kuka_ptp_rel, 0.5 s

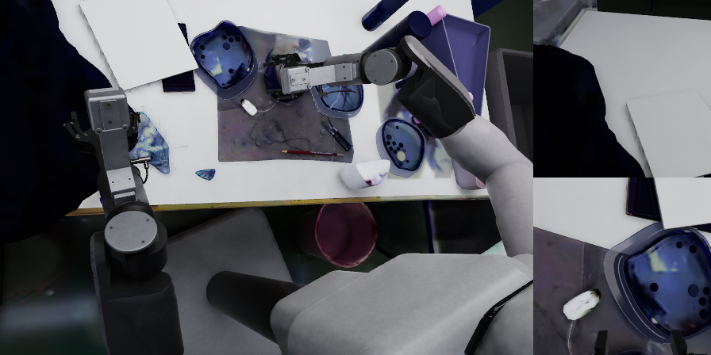R joints 30 49 -42 -101 -7 31 54, 471 -147 106, 38 39 -84, 93 -14 35, 49. L joints 8 17 2 -126 -24 59 8, 467 215 185, 82 -12 -56, -14 -99 0, 70. Camera 261 277 849, 2 -40 -92, -38 -85 36

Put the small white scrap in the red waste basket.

R: PTP_REL {A1 9.99, A2 -2.93, A3 -9.52, A4 5.84, A5 -8.17, A6 -12.75, A7 11.41}
R: GRIP(48.5)
